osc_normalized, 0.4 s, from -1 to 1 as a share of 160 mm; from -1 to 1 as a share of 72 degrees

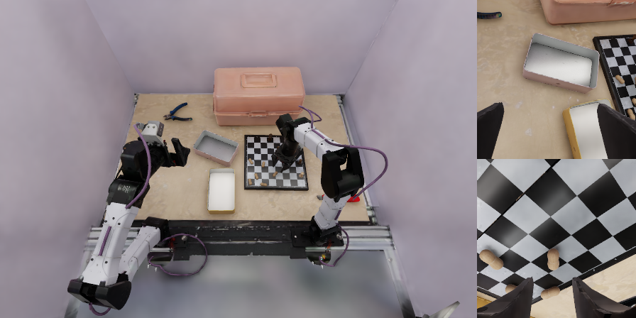R 283 -174 71, -2 -1 -100, -68 -73 2, 36. L 258 226 267, 88 -31 -36, -23 -94 23, 89. Camera -161 12 962, 48 -1 -88, -1 -100 1

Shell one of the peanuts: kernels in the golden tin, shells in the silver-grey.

[0.021, 0.011, -0.098, 0.000, -0.006, -0.013, 0.19, 0.000, 0.000, 0.000, 0.000, 0.000, 0.000, -1.00]
